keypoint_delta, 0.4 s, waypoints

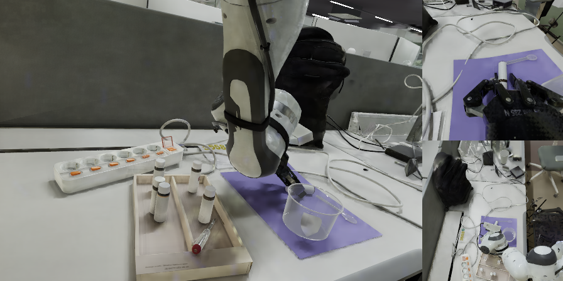R 296 334 620, 75 64 20, 24 2 -97, 39. Camera 350, 6 36 93, 98 -18 0

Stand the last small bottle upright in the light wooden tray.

R504500476504501490500499498
